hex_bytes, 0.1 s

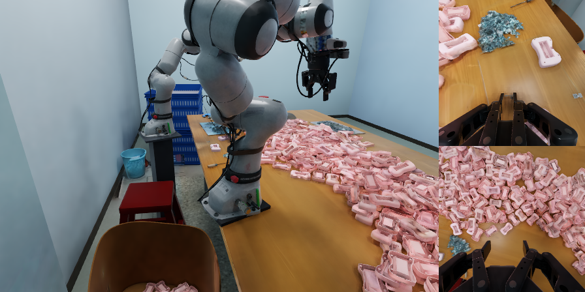R 383 168 956, 16 98 8, 48 0 -88, 70. L 83 513 1425, -3 87 -49, -100 1 7, 22. Camera 527, 0 36 93, 100 0 0

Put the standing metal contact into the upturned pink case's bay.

80080080080080080037880D8017E98017F47FFBE4
